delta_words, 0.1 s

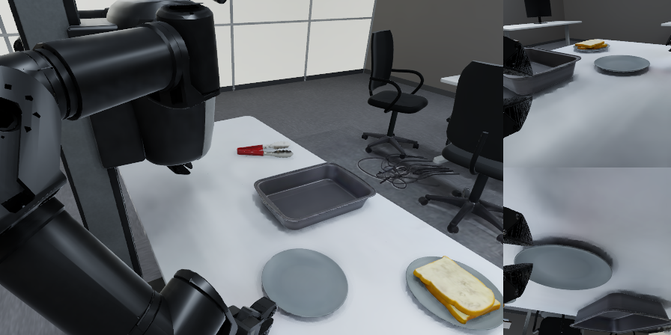R 37 548 393, 47 54 70, 30 -84 45, 19. L -202 499 878, 80 42 -44, -37 91 20, 21. Camera 624, 0 49 87, 100 0 0

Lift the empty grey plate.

R right 9 down 15 away 13 tipaway 0 close 1 L right 0 tipaway 0 open 1
